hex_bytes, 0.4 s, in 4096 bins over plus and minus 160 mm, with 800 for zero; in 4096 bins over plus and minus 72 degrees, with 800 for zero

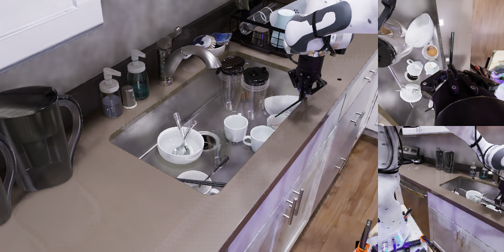R 372 731 1068, 0 100 -3, 69 -2 -72, 7. Camera 768, 0 62 78, 100 0 0

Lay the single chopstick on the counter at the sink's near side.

7EF89E8D77FF7FA7A7FFE
